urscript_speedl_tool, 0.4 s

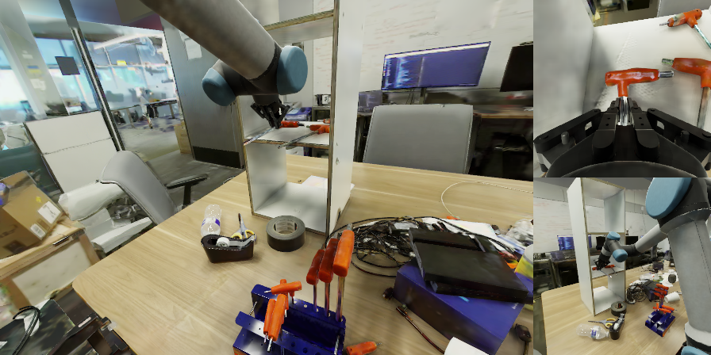R 16 140 729, 19 81 55, 85 14 -51, 10. Camera 496, -3 42 91, 100 8 0

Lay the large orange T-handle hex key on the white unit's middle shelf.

speedl(in_tool([-0.005, 0.001, 0.008, 0.00, 0.00, 0.00]), a=5)
rq_move(255)
